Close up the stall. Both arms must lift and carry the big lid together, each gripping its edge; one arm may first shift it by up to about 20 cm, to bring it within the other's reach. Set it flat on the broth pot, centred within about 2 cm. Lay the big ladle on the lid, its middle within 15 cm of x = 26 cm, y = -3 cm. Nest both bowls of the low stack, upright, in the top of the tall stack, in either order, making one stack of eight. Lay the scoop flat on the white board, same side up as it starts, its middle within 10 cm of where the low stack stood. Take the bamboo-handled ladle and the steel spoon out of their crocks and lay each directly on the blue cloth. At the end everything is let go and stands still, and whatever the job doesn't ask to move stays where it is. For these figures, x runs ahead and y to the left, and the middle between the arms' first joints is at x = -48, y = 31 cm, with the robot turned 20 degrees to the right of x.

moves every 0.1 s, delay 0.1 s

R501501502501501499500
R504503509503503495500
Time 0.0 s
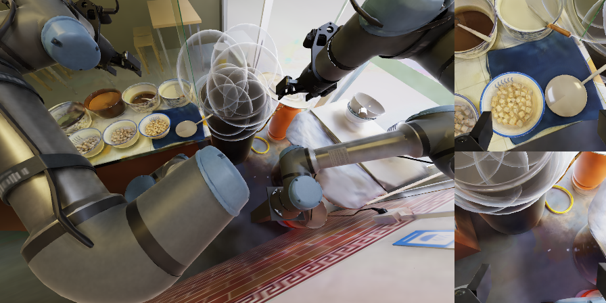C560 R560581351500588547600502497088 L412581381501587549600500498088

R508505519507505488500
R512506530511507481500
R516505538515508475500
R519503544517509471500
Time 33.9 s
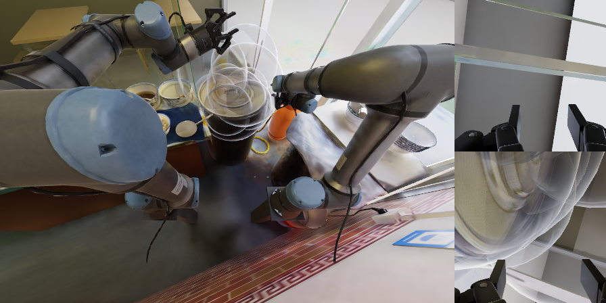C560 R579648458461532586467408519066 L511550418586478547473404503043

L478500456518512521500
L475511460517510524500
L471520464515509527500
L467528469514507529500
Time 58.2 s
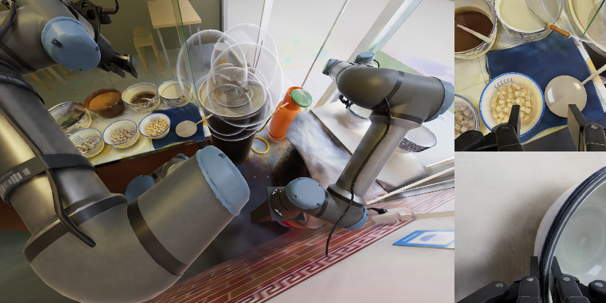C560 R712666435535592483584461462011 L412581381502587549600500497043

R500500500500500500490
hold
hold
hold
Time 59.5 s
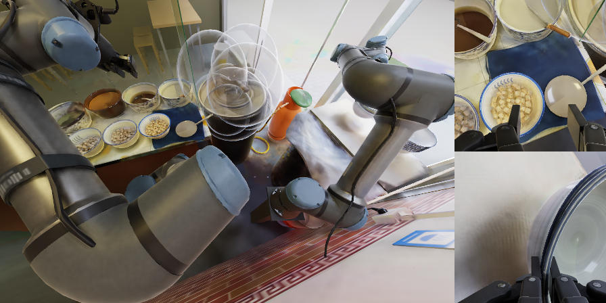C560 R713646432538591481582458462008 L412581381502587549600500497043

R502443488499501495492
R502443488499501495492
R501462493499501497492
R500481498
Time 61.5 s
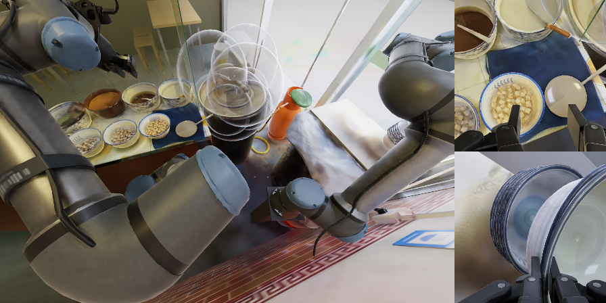C560 R746625383537586465564449443008 L412581381502587549600500497043

hold
R503505500
R506510499501501499492
R508515498
R508516496
R508516497
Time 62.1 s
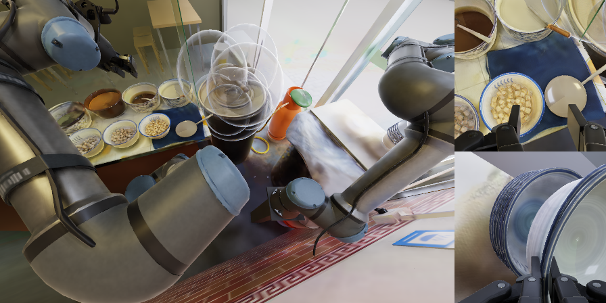C560 R748628383538586465563449441008 L412581381502587549600500497043

R508516497500501500492
R505511498
R503512498
R501513499
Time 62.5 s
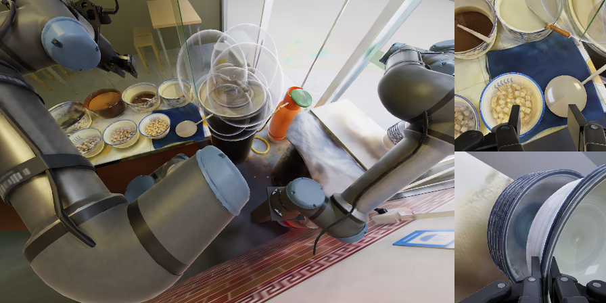C560 R750633382538586465562449441008 L412581381502587549600500497043

R501518499
R501518499
R501514498
R500513498
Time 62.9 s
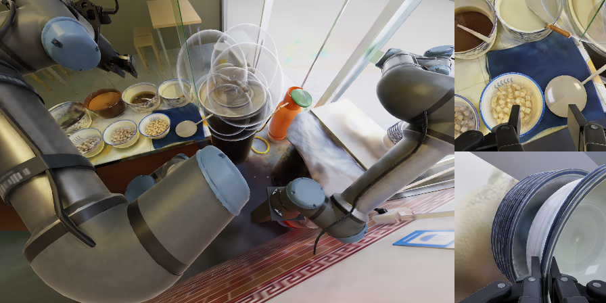C560 R751638382538586465562449441008 L412581381502587549600500497043

R500514499
R500518499
R500518500
R500514499
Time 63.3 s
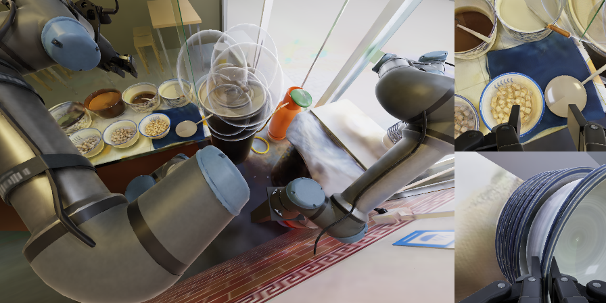C560 R751643382538586465562449441008 L412581381502587549600500497043

R500508499499500500530
R500503499499500500530
R500501499500500500530
R499501500500500501519
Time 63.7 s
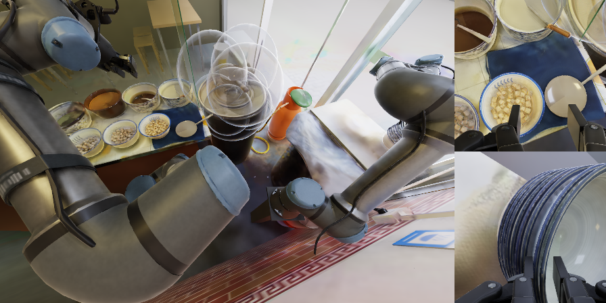C560 R751645382538585465562448441025 L412581381502587549600500497043

R499501500500500501508
hold
hold
hold
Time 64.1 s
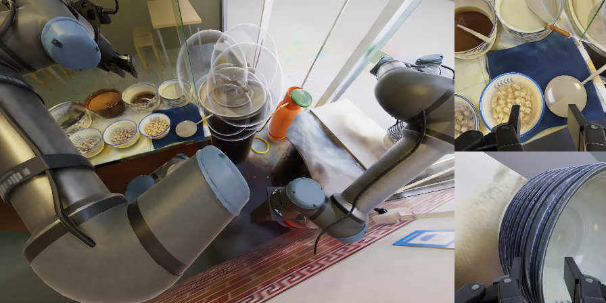C560 R751646382537586465562449441039 L412581381502587549600500497043

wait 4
R498487501
R496473503
R489457504503500502500
R483450504506500505500
R474447501510500509492
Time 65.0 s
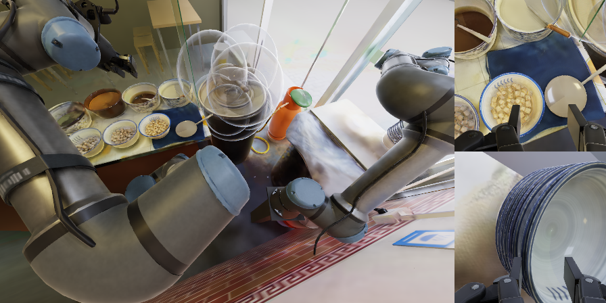C560 R748637382535587466563451440039 L412581381502587549600500497043

R470445499513500512492
R479463499509500508493
R492481500505500503500
R501497501
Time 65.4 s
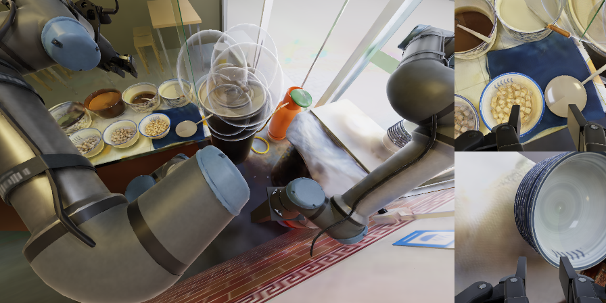C560 R740622382525594476568466435030 L412581381502587549600500497043

R500498502
R499497501
R499497500
R500497500
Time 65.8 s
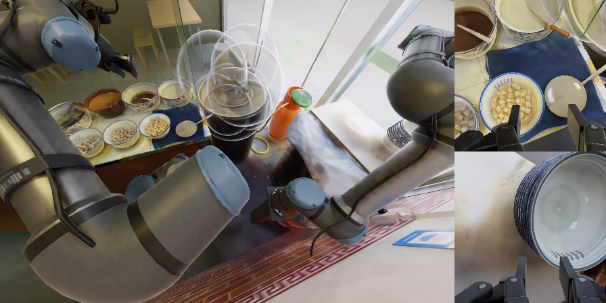C560 R740622382525594477568466435030 L412581381502587549600500497043

hold
hold
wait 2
R493500506499498501500
R472502522499491503500
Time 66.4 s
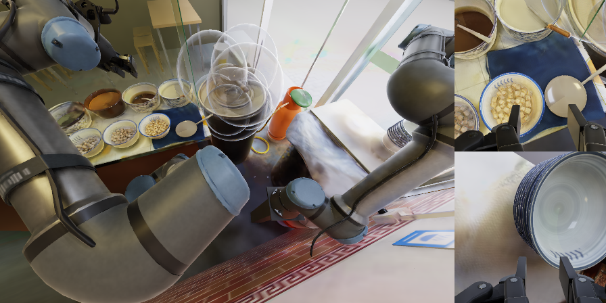C560 R740621382525594477568466435031 L412581381502587549600500497043

R441505543498480506500
R407509560498470509500
R379512567497462511500
R356515564496456513500
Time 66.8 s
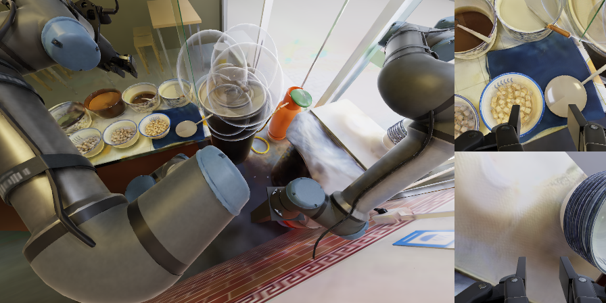C560 R717623398523595481585471456031 L412581381502587549600500497043

R402511538497470508500
R394513528496468509500
R376516520496462510500
R389514516496466509500
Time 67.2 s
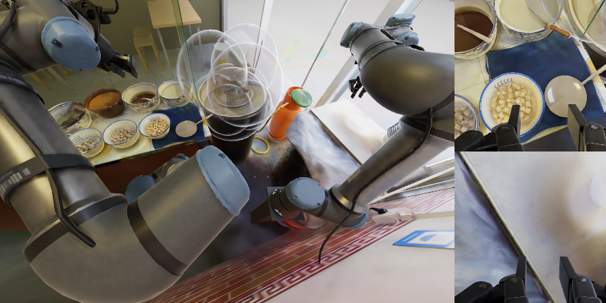C560 R675628414518597486598482499031 L412581381502587549600500497043

R393514503496467508500
R387518492495464509500
R400516491496468508500
R414515482496471508500
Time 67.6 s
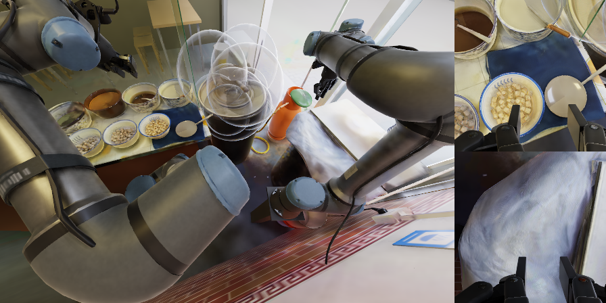C560 R631634416512598488589494545031 L412581381502587549600500497043

R417516475496471507500
R399521465495463509500
R428517469496472506500
R458511479497483504500
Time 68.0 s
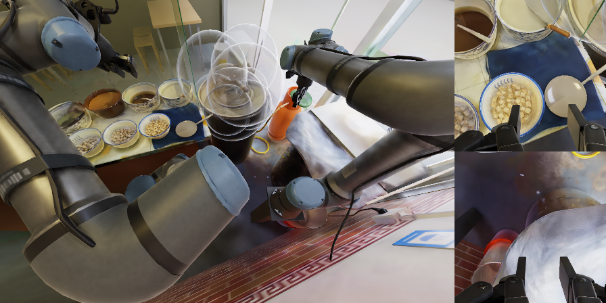C560 R601640407508599487566505575031 L412581381502587549600500497043

R482505490499493502500
R496502497
R500501499
hold
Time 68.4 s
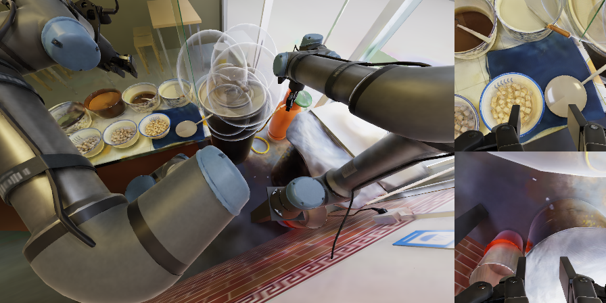C560 R593641403506599486558507581031 L412581381502587549600500497043

hold
R492502505500497500500
R468505520500490500500
R431511540501479500500
R392518553502469501500
R358526554503462501500
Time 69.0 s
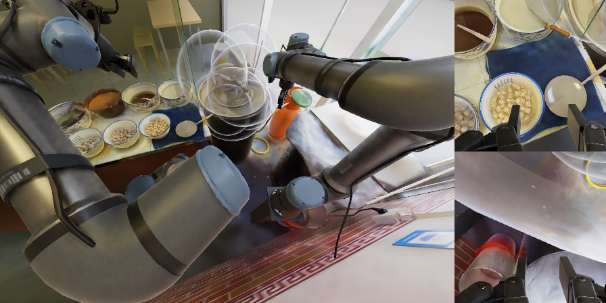C560 R578644412508599488544507590031 L412581381502587549600500497043

R400519533502474501500
R384524523502471501500
R361531511502466501500
R375527508502471501500
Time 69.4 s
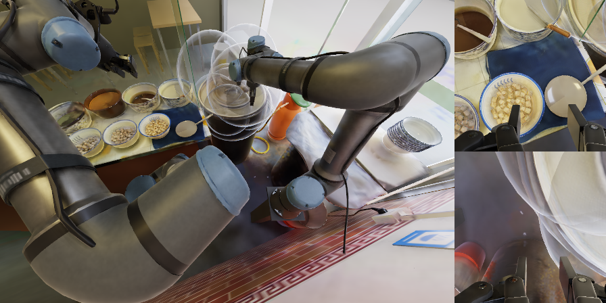C560 R535652425510599495506504600031 L412581381502587549600500497043

R378529492502472501500
R372533479502471501500
R386530479501473501500
R407527473501479500500
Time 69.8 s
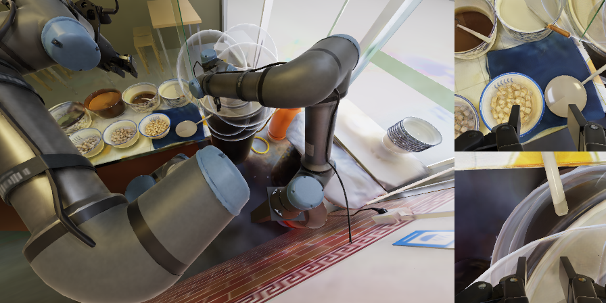C560 R486663422509600502467502594031 L412581381502587549600500497043

R422523471501482501500
R419524469501482501500
R466512486500491500500
R491504497
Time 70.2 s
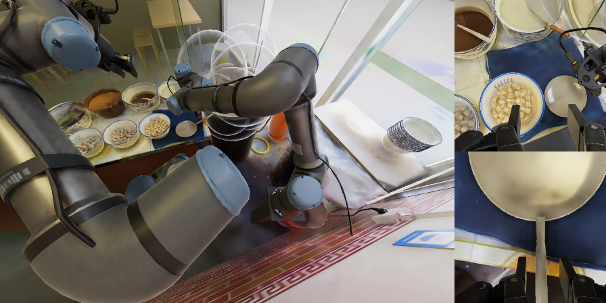C560 R459671413507600504448500585031 L412581381502587549600500497043

hold
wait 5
R501506500
R503512500
R504517500500501500500
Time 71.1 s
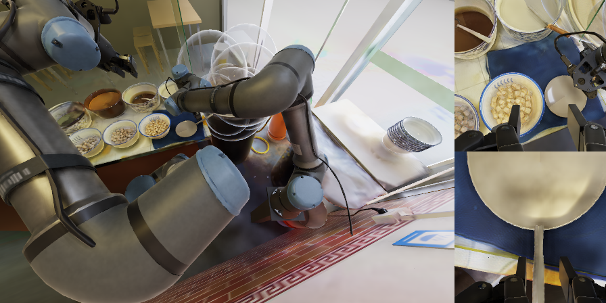C560 R457673413508600504446501584031 L412581381502587549600500497043

R505517500
R505517500
R505512500
R503512500
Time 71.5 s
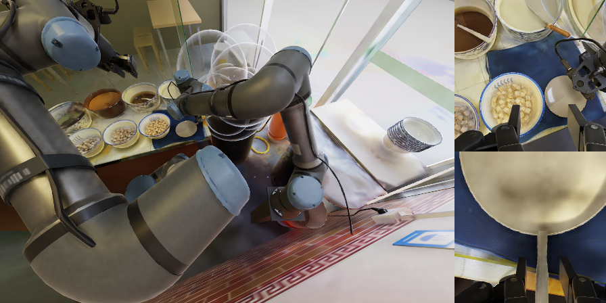C560 R459678413508600504447500585031 L412581381502587549600500497043

R502513501
R502516500
R502510500500500500470
R502504500500500500469
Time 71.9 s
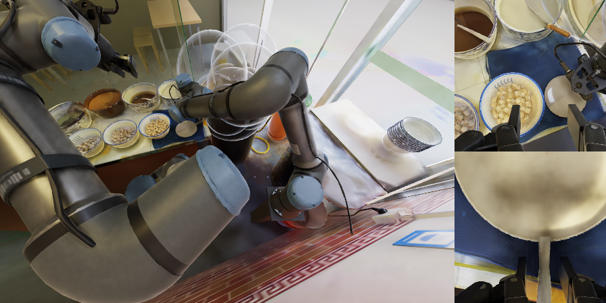C560 R459683413508600504447500585030 L412581381502587549600500497043

R501501500500500500471
R502501500500500500486
R502501500500500500488
R502500500500500500488
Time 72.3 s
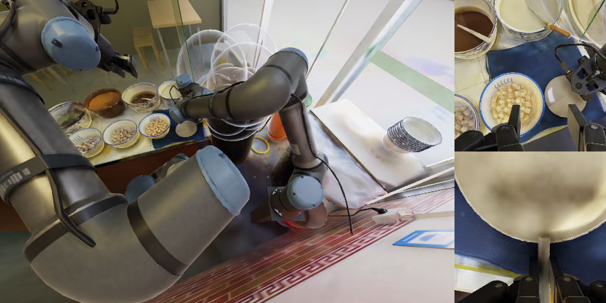C560 R459683413508600504447500585012 L412581381502587549600500497043

R500499501500501500488
R500499500
hold
hold
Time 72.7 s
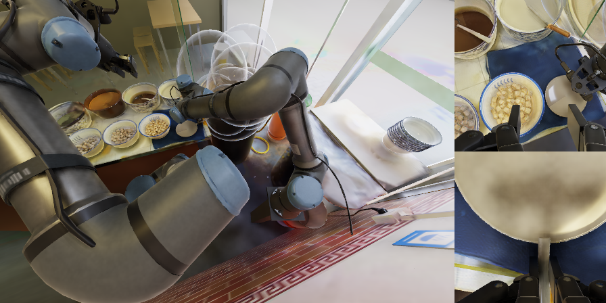C560 R459683413508600504447501585012 L412581381502587549600500497043

hold
R502484499
R505469498
R511457498
R514456500501501501490
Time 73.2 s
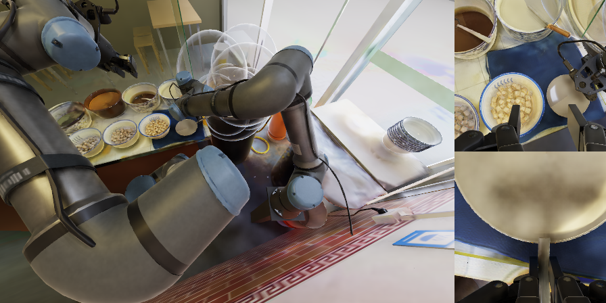C560 R461677412508600504447501585012 L412581381502587549600500497043

R526456504501509501490
R536457507500517500490
R545458510500522500490
R546459510500521500490
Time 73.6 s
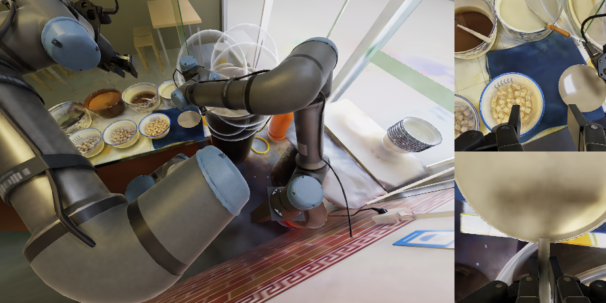C560 R471661414508600504459500591012 L412581381502587549600500497043

R547459511500521501490
R547461511500521500490
R547460511500521501490
R546459512500521501490
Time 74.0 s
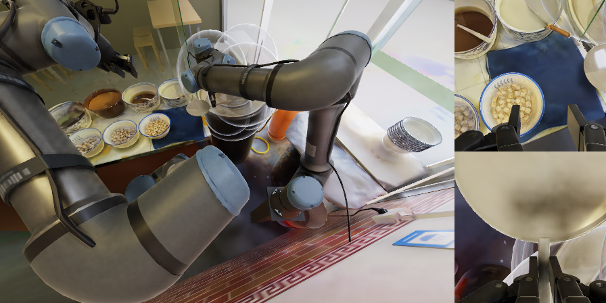C560 R488647417509600501484500599012 L412581381502587549600500497043

R546458512500521501490
R546459512500521500490
R546459511500521500490
R547459511500521501490
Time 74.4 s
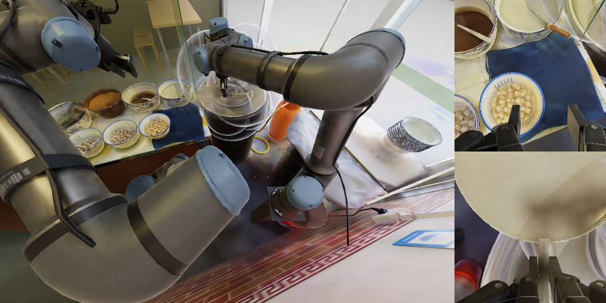C560 R505632421508600499511500599012 L412581381502587549600500497043

R529473507500514501490
R513487504500506500490
hold
hold
